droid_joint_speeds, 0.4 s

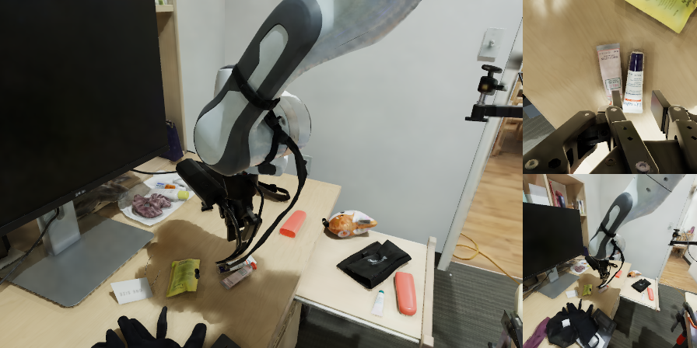R joints 2 38 -9 -109 11 147 99, 617 -80 82, 0 1 -100, 93 -38 0, 32. Camera 262 384 536, 49 -74 -46, -82 -57 5

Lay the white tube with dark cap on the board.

[0.01, 0.05, 0.01, 0.07, 0.02, -0.01, 0.03, 0.63]
